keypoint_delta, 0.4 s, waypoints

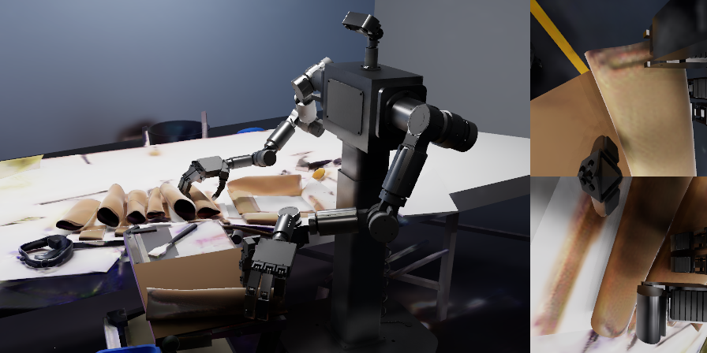R -254 863 2171, -21 97 -8, 98 22 4, 85, tips -60 -46 148, -85 -142 146, -61 -163 144, -6 -90 64. L -25 784 1252, -33 94 7, 23 15 -96, 81, tips -58 64 141, -78 164 130, -44 166 129, -11 105 32. Camera 822, 0 34 94, 100 0 0

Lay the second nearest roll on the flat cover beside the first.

R516502507496499498504501498t500500500i496494501m501501500r500500500 L500500500488492549512508451t500500500i500499500m500499500r500500500
